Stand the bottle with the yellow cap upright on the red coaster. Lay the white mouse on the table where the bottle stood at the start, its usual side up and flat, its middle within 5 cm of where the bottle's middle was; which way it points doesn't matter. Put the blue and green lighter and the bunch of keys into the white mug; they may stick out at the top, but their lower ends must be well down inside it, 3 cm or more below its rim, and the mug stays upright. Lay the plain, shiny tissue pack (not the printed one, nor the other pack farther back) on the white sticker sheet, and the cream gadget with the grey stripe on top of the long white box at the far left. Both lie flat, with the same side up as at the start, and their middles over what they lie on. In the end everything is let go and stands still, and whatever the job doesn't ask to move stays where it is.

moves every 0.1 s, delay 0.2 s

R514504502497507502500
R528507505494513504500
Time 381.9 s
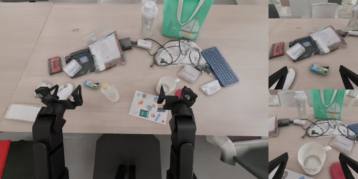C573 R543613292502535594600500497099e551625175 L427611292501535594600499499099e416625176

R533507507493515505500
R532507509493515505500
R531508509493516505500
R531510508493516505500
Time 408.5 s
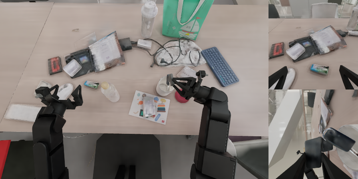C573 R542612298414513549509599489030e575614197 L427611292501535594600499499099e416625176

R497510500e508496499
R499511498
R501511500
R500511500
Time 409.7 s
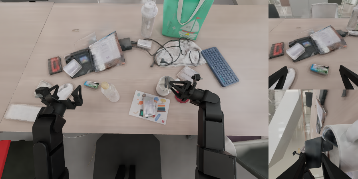C573 R541621298414514549509599488030e578613196 L427611292501535594600499499099e416625176

R501498501499500501514
R501497501500500500509
R501497500500500500505
R500498500
R507498501
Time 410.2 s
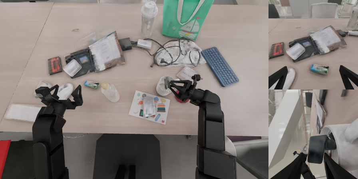C573 R542621298414514549508599487039e578613196 L427611292501535594600499499099e416625176

R515499501
R514500502
R514499504
R513496504e511492504
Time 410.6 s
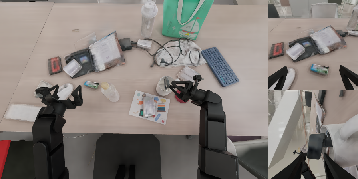C573 R544622297414514548508599486038e580612196 L427611292501535594600499499099e416625176

R515497505e514490503
R512500503
R506499503
R505499502
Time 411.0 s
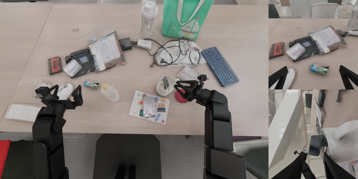C573 R550621298414514550508599486038e584609196 L427611292501535594600499499099e416625176

R507498502
R509497503
R506497503e508494503
R503496503e506495502
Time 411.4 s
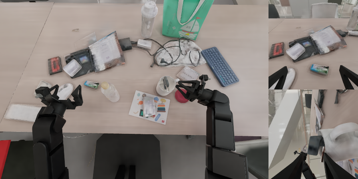C573 R552622298414514549508599486038e585608196 L427611292501535594600499499099e416625176

hold
R499499502
R498499502
R498499502
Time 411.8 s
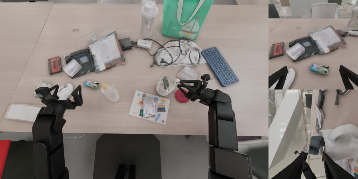C573 R553621298414514549508599486038e587607197 L427611292501535594600499499099e416625176

R498498501
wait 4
R505490487505499497500
R510480474508498494500
R503486464511498491500
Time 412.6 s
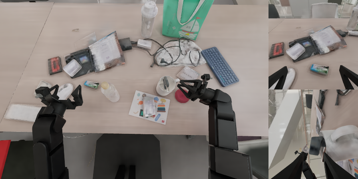C573 R553620299414513549508599488038e587607196 L427611292501535594600499499099e416625176

R493494464513499489500
R487499475508499492500
R485498475509498493500
R483497473514498490500
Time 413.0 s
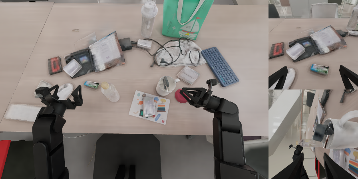C573 R552617287415516549520598502038e590607185 L427611292501535594600499499099e416625176

R486499478509498494500
R483502479507498495507
R479499481513499491507
R471498476515498491513
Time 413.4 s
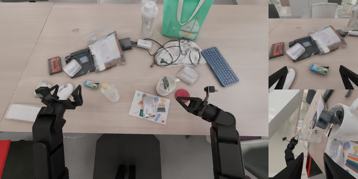C573 R547617279416520550531594516039e589608176 L427611292501535594600499499099e416625176

R470501476513497491509
R470499481513497491514
R469497483514497490511
R467499484514497491517
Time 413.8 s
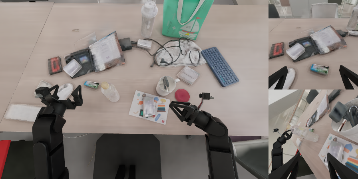C573 R538617273418523553545582535054e586610170 L427611292501535594600499499099e416625176

R467499484514497492512
R467500487513497491516
R467499488513497491511
R465497490514497491514
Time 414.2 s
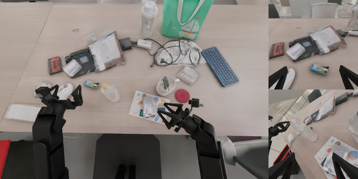C573 R527617269421525555557563553075e581612167 L427611292501535594600499499099e416625176

R465498491514497491510
R463497494513497492511
R462497497513497492507
R460495502514497492506
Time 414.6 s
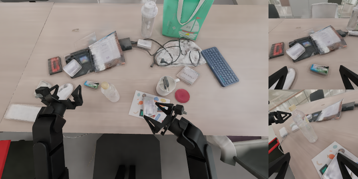C573 R515618267423527558564540565093e574616167 L427611292501535594600499499099e416625176

R461493507513497493500
R472491507509498497500
R473493508509498496500
R470498510510498493500
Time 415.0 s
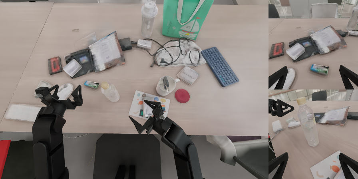C573 R502618268425527560566520573099e565620170 L427611292501535594600499499099e416625176

R466494510509498496500
R473498511505499498500
R480504509501499500500
R485505510
